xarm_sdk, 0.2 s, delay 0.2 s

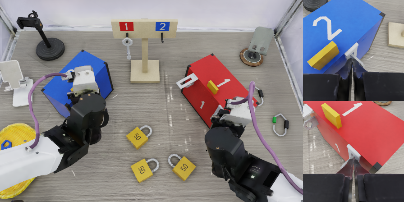R 273 -210 140, 94 -22 -26, -23 -97 0, 0. L 355 166 135, 94 18 -28, 19 -98 -1, 0. Camera 5 0 720, 48 -2 -88, -1 -100 2
right.set_servo_cartesian([273.1, -210.5, 140.1, 179.6, -74.7, -13.1])
right.set_gripper_position(0)
left.set_servo_cartesian([354.7, 166.4, 135.1, -178.2, -73.8, 9.1])
left.set_gripper_position(0)

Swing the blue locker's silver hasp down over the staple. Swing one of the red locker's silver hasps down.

right.set_servo_cartesian([260.9, -196.8, 184.1, 180.3, -74.5, -14.9])
left.set_servo_cartesian([341.2, 153.8, 175.3, -178.2, -74.2, 10.5])
